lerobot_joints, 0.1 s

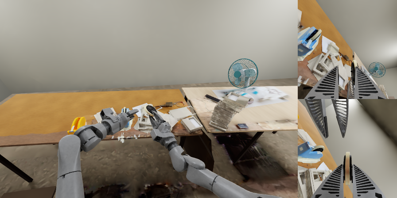R joints -40 -25 -49 -75 -31 5 -32, 649 3 210, 91 41 7, 16 -51 84, 25. L joints 55 -11 -21 -114 -59 64 11, 625 115 235, 81 -45 -37, 9 -53 84, 47. Base. Camera 63 27 758, 81 0 -59, 1 -100 1
{"right_j1.pos": -40.2, "right_j2.pos": -24.7, "right_j3.pos": -49.3, "right_j4.pos": -75.0, "right_j5.pos": -30.7, "right_j6.pos": 4.8, "right_j7.pos": -32.1, "right_grip.pos": 21, "left_j1.pos": 54.6, "left_j2.pos": -11.4, "left_j3.pos": -20.8, "left_j4.pos": -114.1, "left_j5.pos": -59.3, "left_j6.pos": 63.8, "left_j7.pos": 11.2, "left_grip.pos": 39, "forward.pos": 0.0, "left.pos": 0.0, "turn_left.pos": 0.0}

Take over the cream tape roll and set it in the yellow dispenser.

{"right_j1.pos": -36.5, "right_j2.pos": -24.8, "right_j3.pos": -52.3, "right_j4.pos": -69.3, "right_j5.pos": -35.5, "right_j6.pos": 8.5, "right_j7.pos": -34.6, "right_grip.pos": 0, "left_j1.pos": 56.2, "left_j2.pos": -11.5, "left_j3.pos": -21.6, "left_j4.pos": -114.1, "left_j5.pos": -65.7, "left_j6.pos": 63.8, "left_j7.pos": 11.6, "left_grip.pos": 43, "forward.pos": 0.0, "left.pos": 0.0, "turn_left.pos": 0.0}
